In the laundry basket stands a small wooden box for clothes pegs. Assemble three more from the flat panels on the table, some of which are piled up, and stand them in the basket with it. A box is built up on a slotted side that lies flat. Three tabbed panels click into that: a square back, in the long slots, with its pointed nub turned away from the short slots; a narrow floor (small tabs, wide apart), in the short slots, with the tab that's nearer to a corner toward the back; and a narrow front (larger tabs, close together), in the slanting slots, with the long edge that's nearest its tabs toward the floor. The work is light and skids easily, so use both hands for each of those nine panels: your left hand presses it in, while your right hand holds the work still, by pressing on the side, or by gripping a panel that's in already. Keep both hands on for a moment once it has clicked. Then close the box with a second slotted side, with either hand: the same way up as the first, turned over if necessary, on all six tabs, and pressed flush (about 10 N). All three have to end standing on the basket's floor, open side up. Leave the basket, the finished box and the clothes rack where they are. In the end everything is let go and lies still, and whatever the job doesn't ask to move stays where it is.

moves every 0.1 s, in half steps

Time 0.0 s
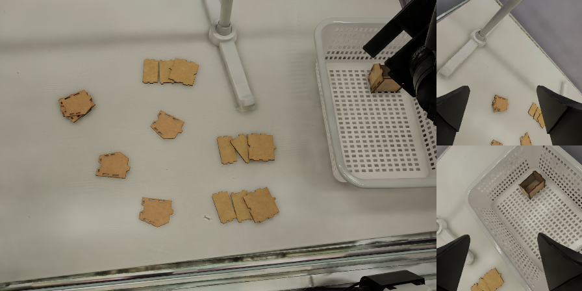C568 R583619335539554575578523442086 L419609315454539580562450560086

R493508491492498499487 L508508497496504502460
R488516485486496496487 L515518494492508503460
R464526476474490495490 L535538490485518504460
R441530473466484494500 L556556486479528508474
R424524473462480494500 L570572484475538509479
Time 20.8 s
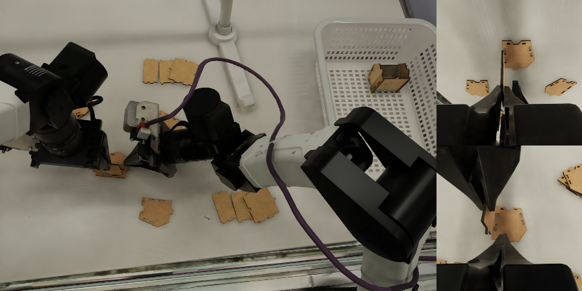C568 R473670306405531499499500600000 L469663303500600493507507600003

R483498512
R491500509
R495500506
hold
hold
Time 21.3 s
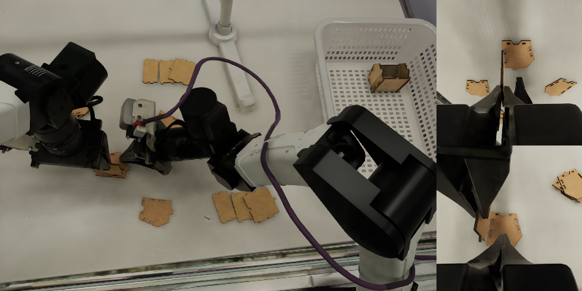C568 R472670308404529501500499600000 L469663303500600493507507600003

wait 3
L502500502
R500504500 L504502504502500498498
R496510500 L503508506
R494514499 L505512507
R492520499 L504518504
R492522499 L504524500
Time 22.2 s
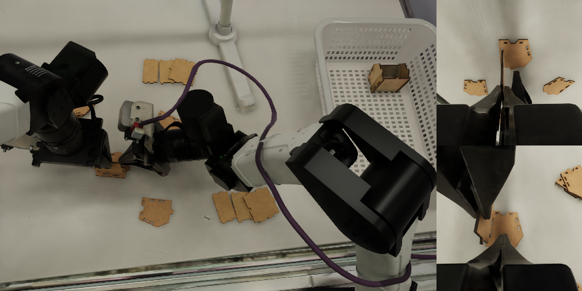C568 R471673308405530500500500600000 L469663304501600495507505600003

R494520501 L500524498
R498518502 L497526494
R500512502 L495524489
R500506502500500500500 L493522487
R502508498 L495520487
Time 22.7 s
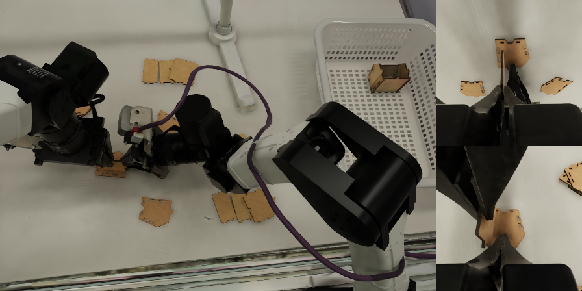C568 R470676308404530500500499600000 L470664305501600496507504600003

R506512497496500496500 L495520487
R508518497495502493500 L495520487
R511524495493502491500 L495516489
R511526493493502491500 L497510494
R513528493493502491500
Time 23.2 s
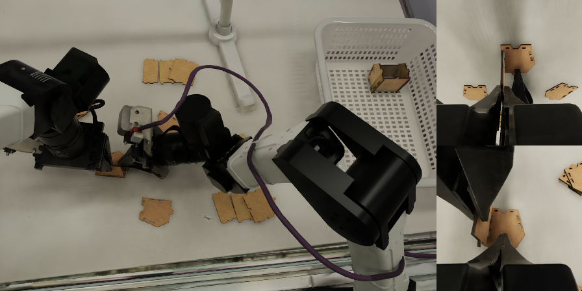C568 R470676308404530500500499600000 L469666304500600494507506600003

R513530491491502489500
R513530491491502489500
R513530491491502491500
R513530491491502491500
R513530491491502491500
R513530491493502489500
R513530491493500491500
R513528491493500491500
R513528491493500491500
R513528491493500491500
R513526491493500491500
R511526491493500491500
R511526491493500491500
R511526491493500491500
R513524491493500491500
R513526491493500491500
R511526491493500491500
R511524491493500491500
R511524493493500491500
R511524493493500491500
R511524493493500491500 L502500502
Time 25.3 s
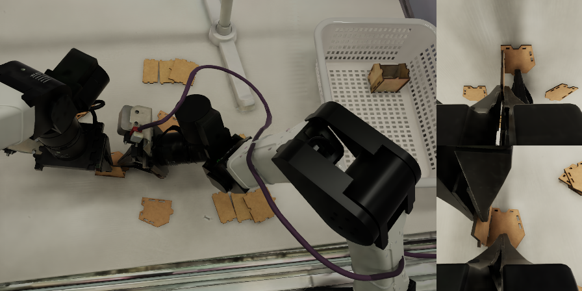C568 R470676308404530500500500600000 L469666304500600494507506600003

R513524491493500491500 L502500504
R513524491493500491500 L502504504
R513524491493500491500 L502506504
R513524491495500491500 L502508502
R513524493493500491500 L502510502
R513524491493500491500 L500510500
R513524491493500491500 L500510500
R513524491495500491500 L500510500500500502498
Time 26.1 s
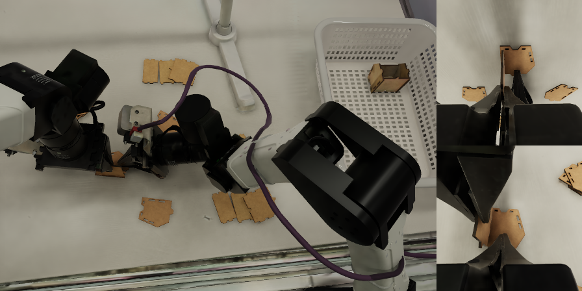C568 R470676308404530500500500600000 L469667304501600494507506600003

R513524491495500491500 L498508498
R513524491495500491500 L492514495497500506498
R513524491493500491500 L489518491495500508498
R513524491493500491500 L487524489493502509498
R513524491493500491500 L484530484491502511498
R513524491493500491500 L480542484490502513498
R513524491493500491500 L474552481490500517498
R513524491495500491500 L469566474486502521498
R513524491495500491500 L464578466481502522498
R513526491493500491500 L462578464481502524498
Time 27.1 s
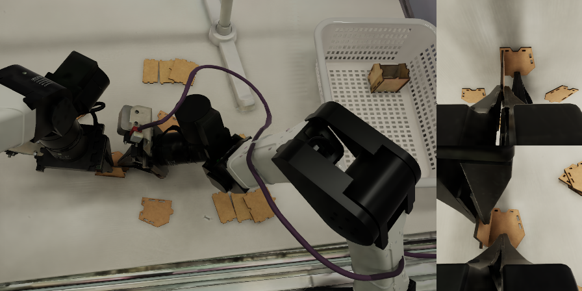C568 R470676308404530500500500600000 L469668304501600495507505600003

R513526491493500491500 L462574466481502524498
R513524491493500491500 L462572466481502524498
R513524491493500491500 L462572466481502524498
R511524491493500491500 L464570464481502522498
R511524491493500491500 L464566464481502522498
R513524491493500491500 L471552469484502518498
R513524493493500491500 L477538473486502515498
R511524493495500491500 L482526480489502513498
R511524491493500491500 L486518484491502509498
R511524491493500491500 L486522484491502511498
R511524491493500491500 L486522484491502511498
R511524491493500491500 L486522484491502511498
R513524493493500491500 L486522484491502511498
R511524491493500491500 L486522484491502511498
R511524491493500491500 L486522484491502511498
R511524491493500491500 L486522484491502511498
R513524491495500491500 L486522484491502511498
R511524491493500491500 L486522484491502511498
R511524493493500491500 L486522484491502511498
R511524491493500491500 L486522484491502511498
R511524491493500491500 L486522484491502511498
R513524491493500491500 L486522484491502511498
R513524491495500491500 L486522484491502511498
R513524491493500491500 L486522484491502511498
R507514495496500496500 L489520487491502509498
R502504496500498500500 L491518489493502507498
R500496498502498502500 L493514491493502505498
R496490502504498504500 L495512493495502506498
R494484501503498506500 L496510496496502504498
R491480505505498507500 L498508496
R489474507507498509500 L500506498498502502498
R489474507507498509500 L500506498
R487470507509498511500 L502502500
R487466509509498511500 L502500502500502500498
R487468509509498511500
R487468509509498511500
R487468509509498511500
R487466509509498511500
R487468509509498511500
R487468509509498511500
R487468509509498511500
R487468509509498511500
R487468509509498511500
R487470509509498511500
R489470509509498509500
R489470507507498509500
R491472505507498509500
R494476503505498507500
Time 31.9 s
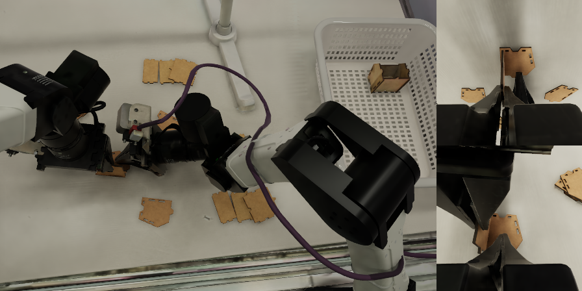C568 R469675309404527500500497600000 L469668304501600495507505600003

R496482502504498504500
R498488502
R498488502
R500490502
R500492500
R500492502
R500492502
R500492502
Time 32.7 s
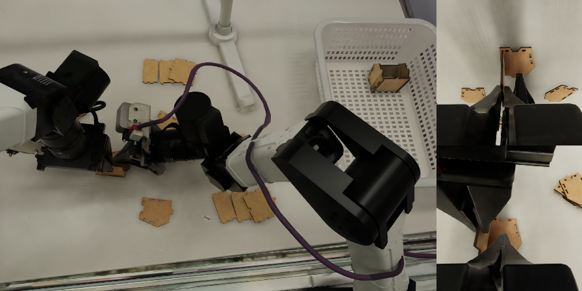C568 R468673309403526500499497600000 L469668304501600495507505600003

R500494502
hold
hold
R502504500
R502504500
R502504498
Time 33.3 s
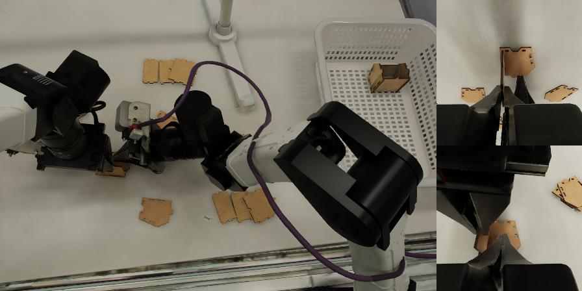C568 R468672309403525500499496600000 L469668304501600495507505600003

R502504500
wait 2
R504502498
R504502496
R515494496498498498500
R525486493
R544470489496498496500
R558462486494498495500
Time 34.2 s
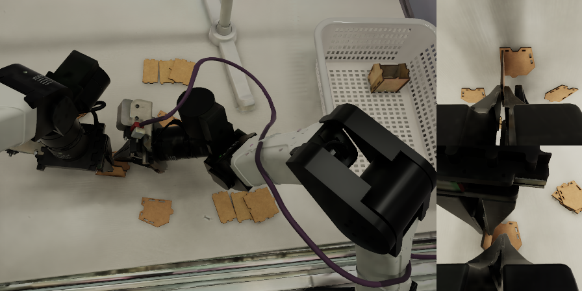C568 R470668308403525499498496600000 L469668304501600495507505600003

R570466490489502491500
R574474490485506486500
R570498484474512477500
R569518478465518470500
R563534473458524463500 L498498496498500502498
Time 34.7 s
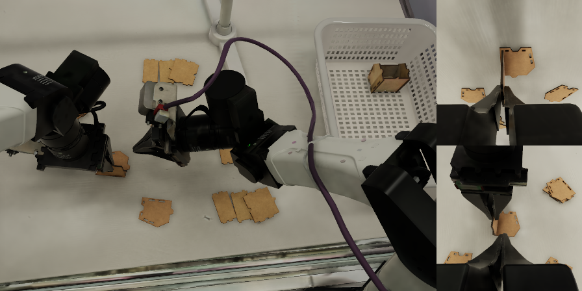C568 R480657307404529501502501600000 L469668304501600495507505600003

R561548473452530458500 L499494494
R561554475451534454540 L495486489498510502498
R561556475451536452540 L491478487498518502498
R559552474451538450540 L482478478500532500498
R555542478455540453514 L475476473502544500498
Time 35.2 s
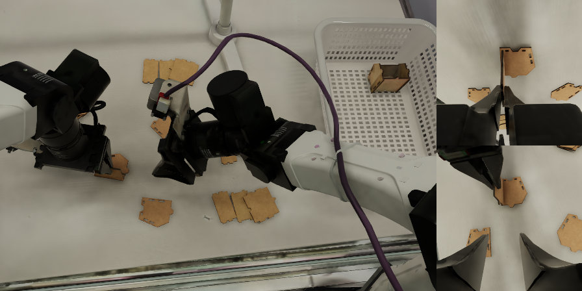C568 R490660303414551507521522595044 L469667302500600493516507598003

R549530479459540453510 L464482466504550498498
R547526477461538453500 L455486457504552498498
R547528475461538453500 L453500456502542500498
R551530474463540452500 L460510463502534500498
R551532472463540450500 L473516473502522500498
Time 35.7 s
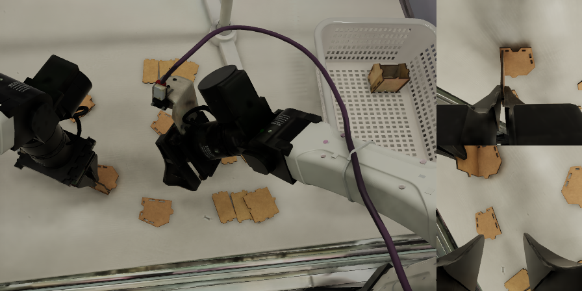C568 R497661300430571511545532583051 L463666295498600493540507591003

R551530472465540450500 L478518479500514500498
R551528476469540450500 L485512490504506498498
R553532476470540448500 L488506497
R555538472470540446500 L491506495
R555544472470540444500 L491506495
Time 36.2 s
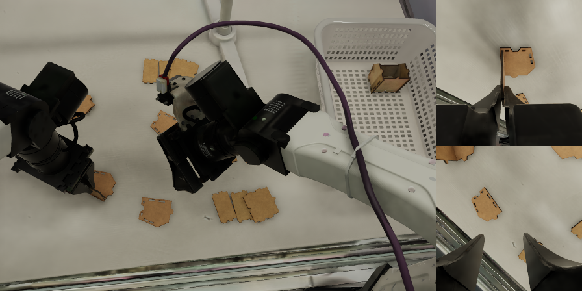C568 R503660297450586512567530567051 L462668294498600494545506589003

R558550470472540441500 L491506495502498500520
R560552470473540439500 L491506495500498500520
R560548468475540437500 L491504495500498500518
R560544470477540437500 L492500499
R555544474481538439500 L494490495500500500500
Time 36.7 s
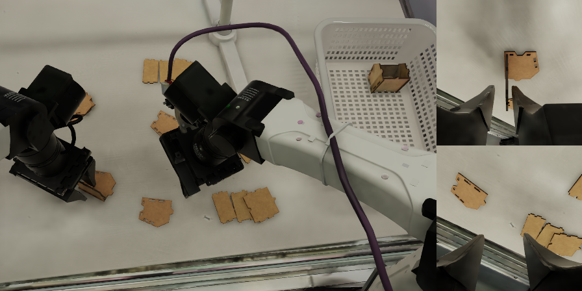C568 R509662293476597507585517549051 L461669293498600493544507590022

R551546478484534442500 L493482489498500502500
R540554482489528451500 L493462487
R532560487493520459500 L494444485494502503500
R530564487494514467500 L498430498500508500500
R527558489495510473500 L505424513508512497500
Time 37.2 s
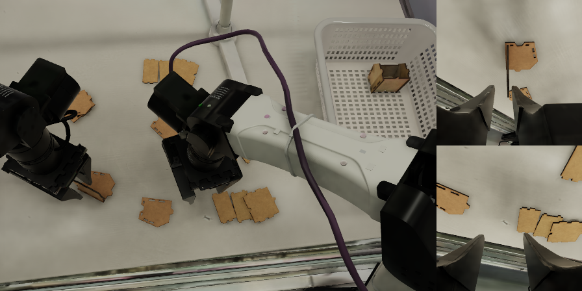C568 R511668292494600504592504538051 L461662293498600494545506589022

R525548491496506477500 L505440511508512497500
R525542489496504479500 L503452508515520494500
R528540487496504479500 L503460512523528493500
R526540487494504479500 L501466512531536489500
R526540487494502479500 L501474510535542490500
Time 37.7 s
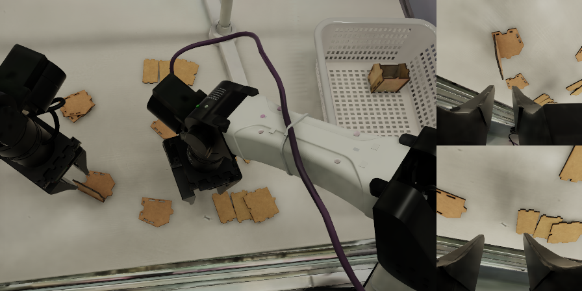C568 R512669292496600504593502536051 L461654294503600507557492582022

R526540487494502481500 L501486506537544490500
R526536487496502481500 L503492508537546492500
R525534489496502481500 L505490513541546493500
R523532489496502483500 L506486519543546493500
R519524490497502488500 L510484519545546495500
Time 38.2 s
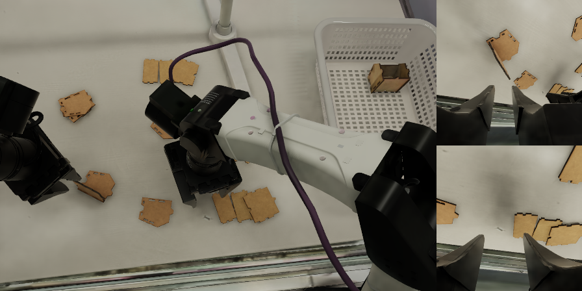C568 R513672291501600503593498536051 L458654292508596525573477564022

R513510493499502492500 L512484521545546497500
R506500499 L512484521546546499500
R500496500 L512482521548546499500
R500496500 L512480521550546500500
R500496500 L512478521550544502500
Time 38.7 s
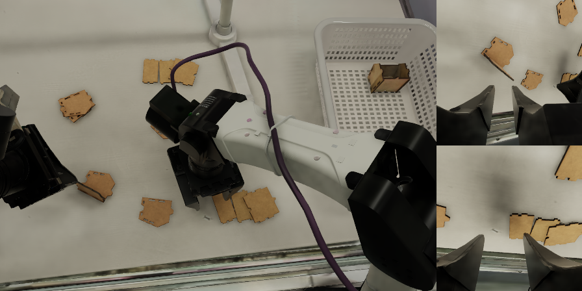C568 R515674290505600503593495535051 L457653291517587547587465534022

R498496500 L512478521548540501500
R498496500 L512480517544534503500
R498496502 L510482515534526500500
R496496502 L513484513526520499500
R496496502 L514484516518514498500
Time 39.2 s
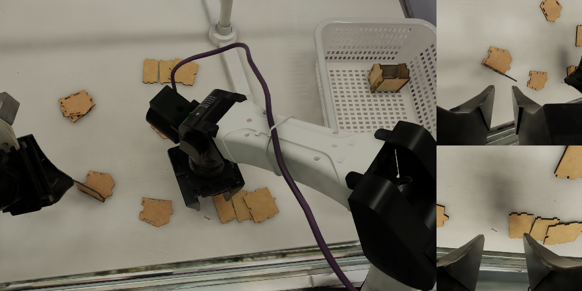C568 R515674290505600502593494535051 L456653290523576560592463513022

R496496502 L514486516513510495500
R496496502 L514486516509506495500
R496496502 L516486516509506495500
R496496502 L514486516507506495500
R496496502 L515486514507506495500
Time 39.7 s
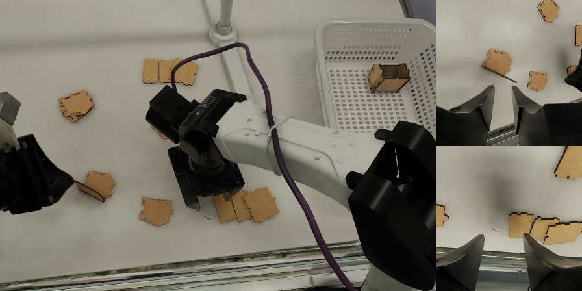C568 R515674290505600502593494535051 L456652291524575562592463510022

R496496502 L513488511507504495500
R498498502 L511490509505502494500
L507492507
L504496502
hold
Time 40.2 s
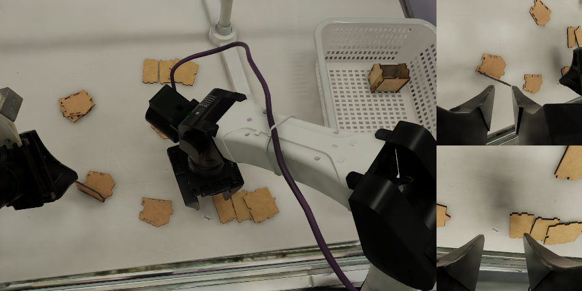C568 R515674290505600503593495535051 L458651292526573563591460507022

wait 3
R498502502
R496504502502500504500
R496514502502502504500
R498522502
R502530498
R507536495498504500500
R507534495
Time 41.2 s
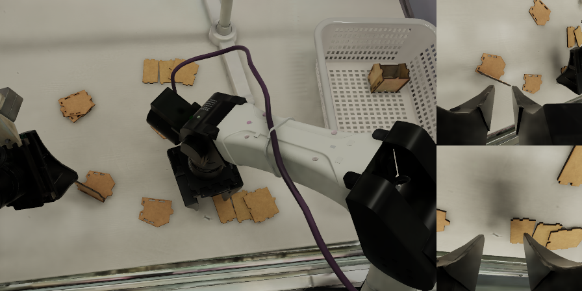C568 R515676290503600504594496535051 L458651292527573563591460507022

R506532497
R506530497496502498500
R511530495496502496500
R511528493494504495500
R511526493494504495500
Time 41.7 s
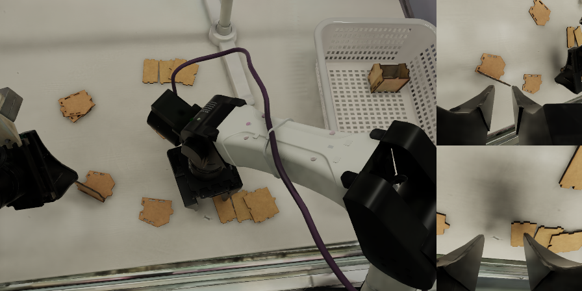C568 R514677291503600504594496535051 L458651292527573563591460507022

R507526491495504493500
R503526488495504493500
R492524485494504495500
R480522484496504496500
R474516485
R471514489498502500500
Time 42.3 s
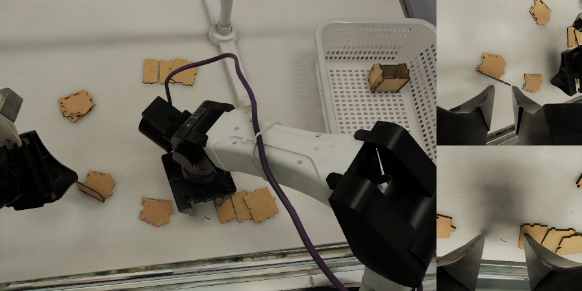C568 R511678289504600503594495535051 L458651292527573563591460508022

R485512492
R497514494
R503508494496502496500
R507502493495502493500
R509490495496500496500
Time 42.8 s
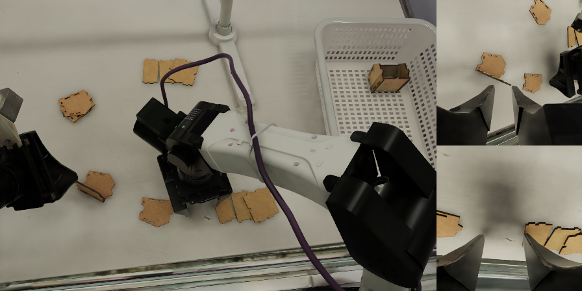C568 R510678288504600503594495534051 L458651292527573563591460508022

R510480499
R520478504
R525474511500500500500
R527476513
R526476515
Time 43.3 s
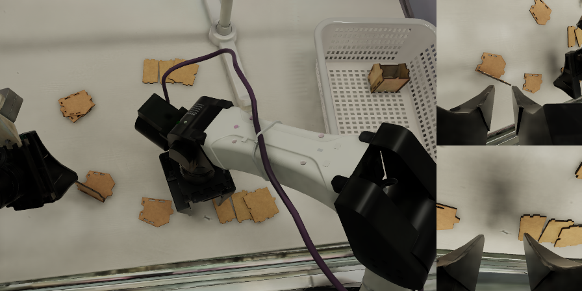C568 R512675288504600503594495535051 L458651292527573563591460508022

R527484511
R528494505
R526498501
R522500500
R520500500
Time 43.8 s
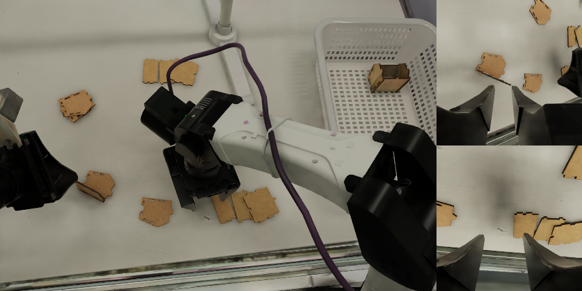C568 R513673290504600503594495535051 L458651292527573563591460508022

R518498500
R518498500
R518498500
R516498500
R510500499
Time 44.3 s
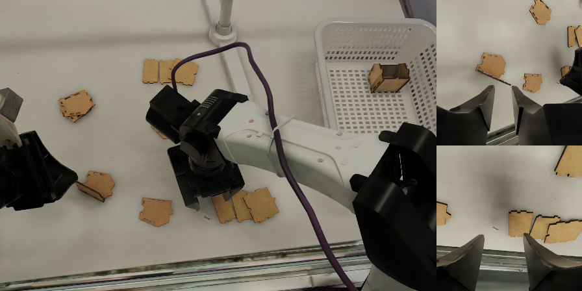C568 R515673290504600503594495535051 L458651292527573563591460508022

hold
hold
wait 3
R499504506
R501506510500500502500
R505512525
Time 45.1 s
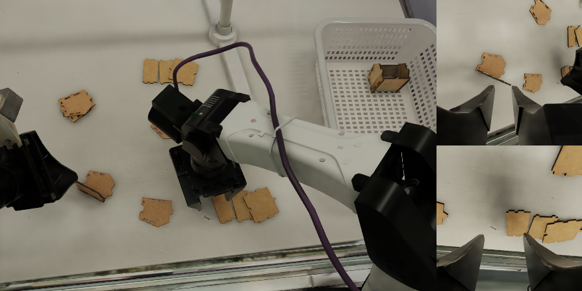C568 R516673290505600503594495535051 L458651292527573563591460508022

R508520535
R507528541
R505536541500500502500
R501544530
R498546520
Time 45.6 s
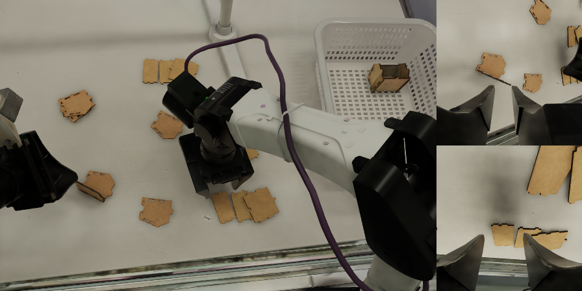C568 R519675296504600503594495533051 L458651292527573563591460508022

R495540509
R498536504
R498532502496500498500
R498530502
R498528502
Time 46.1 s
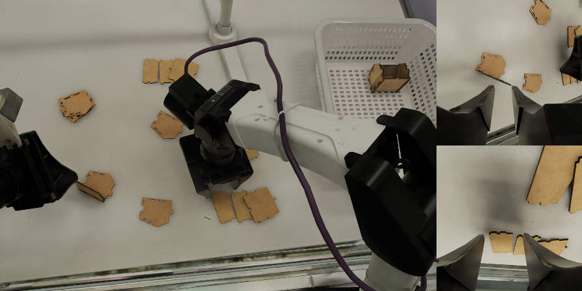C568 R519678297504600503594495534051 L458651292527573563591460508022

R496524502
R496522502
R496522500
R499522492
R502520484
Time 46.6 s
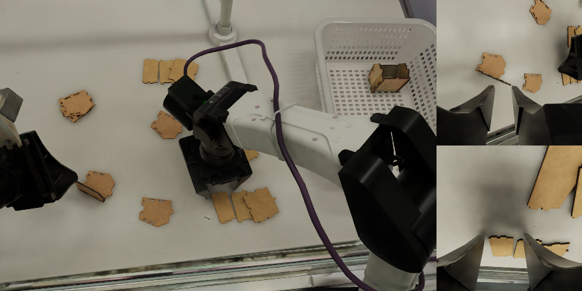C568 R519679297504600503594495534051 L458651292527573563591460508022

R505512476
R509512471
R512512469
R512512469
R512514469494502495493
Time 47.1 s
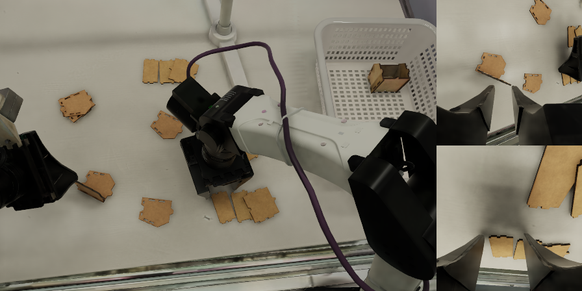C568 R519679297501600506594497534051 L458651292527573563591460508022

R512514469493502493493
R512514469493502493494
R508514469491502493500
R508514469491502495500
R508514469491502495500
R508514469491502495495
R508514469491502495495
